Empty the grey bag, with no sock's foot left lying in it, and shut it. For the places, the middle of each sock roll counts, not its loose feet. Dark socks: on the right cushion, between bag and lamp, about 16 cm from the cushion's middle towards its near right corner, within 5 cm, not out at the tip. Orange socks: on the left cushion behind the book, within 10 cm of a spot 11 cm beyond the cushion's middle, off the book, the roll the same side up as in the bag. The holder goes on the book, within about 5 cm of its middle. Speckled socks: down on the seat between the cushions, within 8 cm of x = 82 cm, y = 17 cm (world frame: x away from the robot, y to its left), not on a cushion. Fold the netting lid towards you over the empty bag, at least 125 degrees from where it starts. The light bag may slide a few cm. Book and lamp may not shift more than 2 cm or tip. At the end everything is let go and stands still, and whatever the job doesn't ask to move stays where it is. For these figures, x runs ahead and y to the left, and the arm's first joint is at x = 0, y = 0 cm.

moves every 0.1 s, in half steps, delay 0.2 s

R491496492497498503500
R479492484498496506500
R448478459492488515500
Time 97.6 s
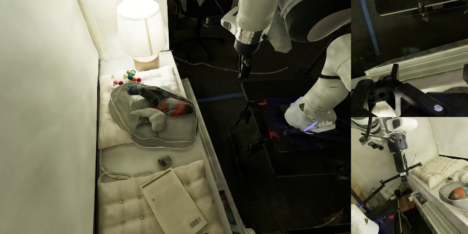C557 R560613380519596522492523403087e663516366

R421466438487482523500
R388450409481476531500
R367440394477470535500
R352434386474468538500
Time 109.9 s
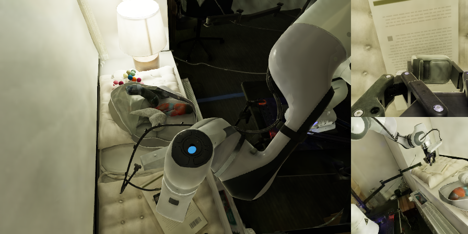C557 R499658272492599492591510541052e593545342

R473540495503506508490
R476522494503504508490
R478512494503504508490
R480506493503504508490
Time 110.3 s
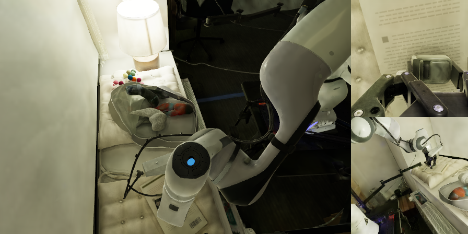C557 R498665272492599492591510540052e591548340

R481504494503504508490
R481504494503504508523
R481504494505504507523
R487504494503504505523
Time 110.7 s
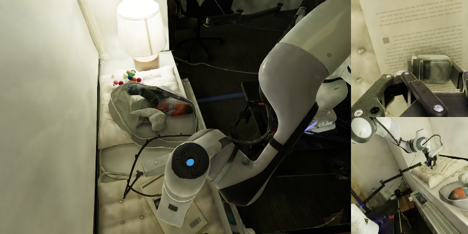C557 R497665271491599492591511540052e590549340

R491504495502502504517
R494504498502502501507
hold
hold
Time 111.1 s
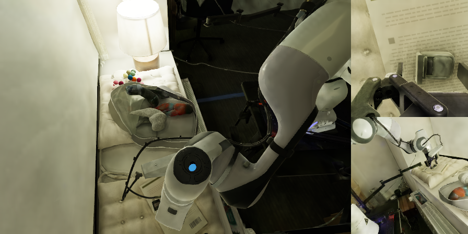C557 R496665270488599494591513539076e590549339

hold
hold
R504498501
R504498501
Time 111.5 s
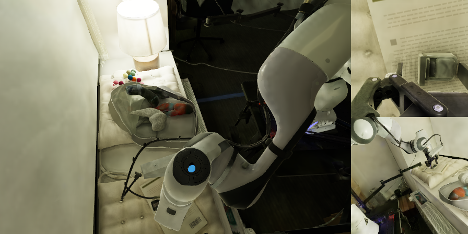C557 R495666271488599494591513539076e590550339

R504498501
R504498501
R504498501
R504498501
R506486502
R507472504
R508436512500500500511
R513406522500500500511
R507392559500502500509
R505392595498504499500
R502408640498508499500
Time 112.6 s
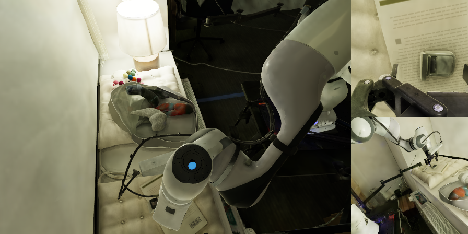C557 R494656272487599495591514538087e592546341

R502426667497508497500
R504448680495510496500
R507462682494510498500
R507476680496510499500
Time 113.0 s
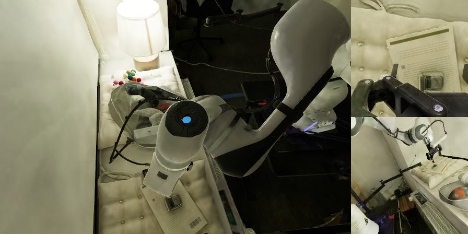C557 R488644294485599497594515532087e597538349

R504486677494512500500
R498492674495512503500
R493496672493512505500
R493496656492510506500
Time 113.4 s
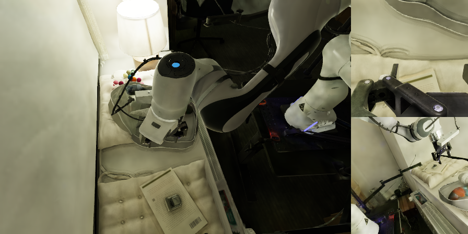C557 R486641322486599499596513524087e600533358

R493496641492510506500
R499494601493506508500
R503494566495504506500
R507494528495500506500
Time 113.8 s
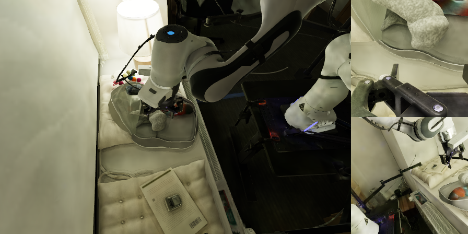C557 R483642346485599499598515516087e601531365

R509494505493498505500
R510494498495496503500
R510494498495496503500
R510494498495496503500
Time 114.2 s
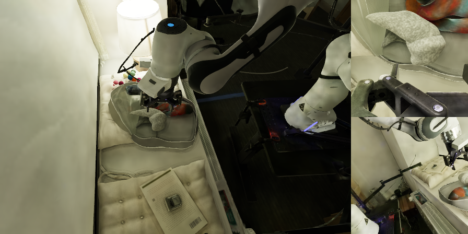C557 R482642350485599499598515514087e602531366

R510494498495496503500
R508494499496496505500
R507496501
R506498502
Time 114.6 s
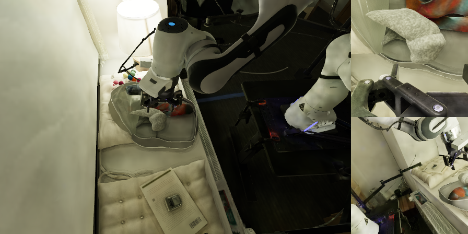C557 R483641350484599497597516515087e602530366

hold
hold
hold
R497502497
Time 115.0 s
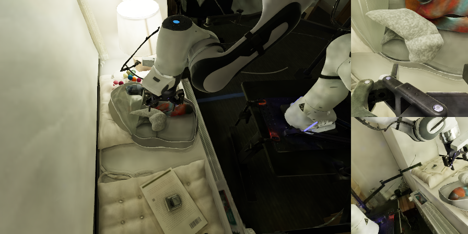C557 R484641350483598497597518516087e604529366

R497500497
R497500497
R497500497
R497500497
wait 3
R496502502
R494512500
R492522501
R487552499500496500500
R483580501
R480598501
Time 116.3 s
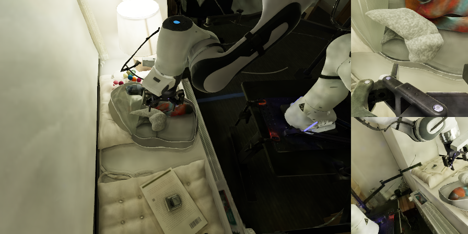C557 R484642350483598497597518516087e602530367

R477606501501494498500
R477592501
R476576500
R475558502
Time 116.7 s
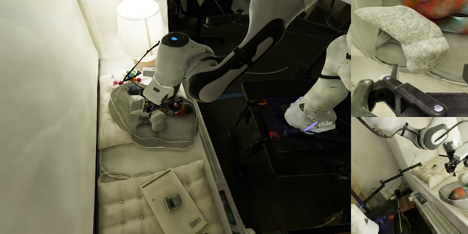C557 R483656350484599495597517517087e597535367

R476546503
R480530504
R483518504
R488512505
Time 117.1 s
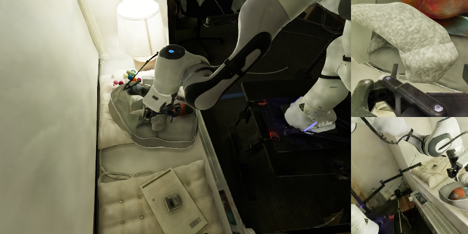C557 R481663349484599495597517517087e593538367

R488508505
R490508505
R490508505
R492510503504498501460
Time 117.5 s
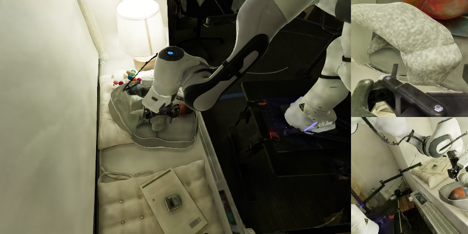C557 R481663349483598495597517518087e592539367

R495510503503500500460
R496506502500502500460
R497502500500502500460
R499500502500502500460
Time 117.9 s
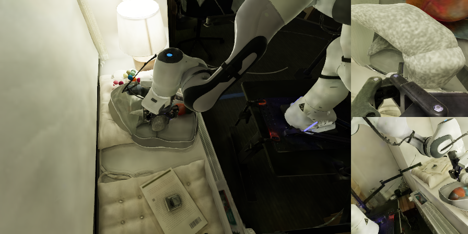C557 R480664350483599496597517520064e591540367

R502498501500502500460
R504486501500502500460
R506472500500502500460
R505442494500500500460
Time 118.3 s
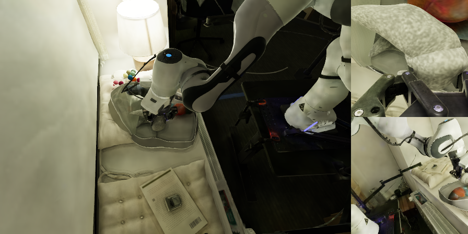C557 R479664350483598496597517519050e591540367

R505414486500498500460
R501392466501496498490
R498378445501492496490
R501396445500492494490
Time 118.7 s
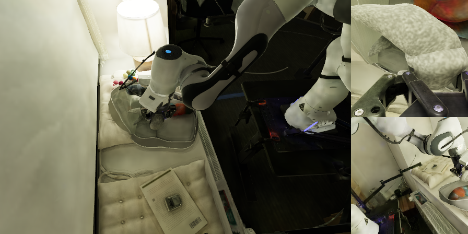C557 R477657349481598496596519520049e593539367

R503420452500494494490
R510454474500496494490
R513478488
R517488496
